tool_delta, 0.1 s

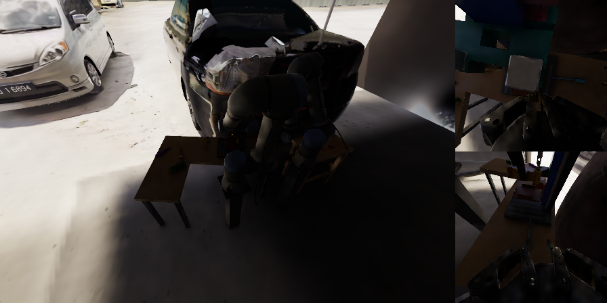R 262 848 997, -69 73 0, -13 -13 98, 42. L 73 793 927, -13 97 21, 98 9 18, 9. Camera 1448, 0 71 70, 100 0 0

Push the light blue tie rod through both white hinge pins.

R496495505502499504501 L500500500500500500491
